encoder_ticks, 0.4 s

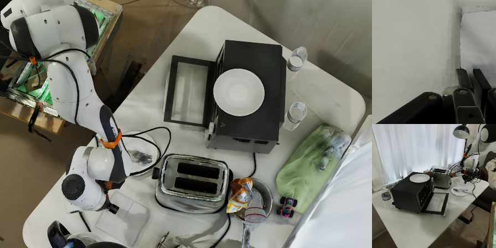R joints -28 37 -22 -113 35 149 22, 400 -473 23, 11 0 -99, 99 -10 11, 9. Camera 719 -508 1449, -12 28 -95, 92 38 0
1727,2471,1795,766,2441,3740,2295,9

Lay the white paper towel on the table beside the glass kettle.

1727,2472,1795,767,2441,3740,2295,36
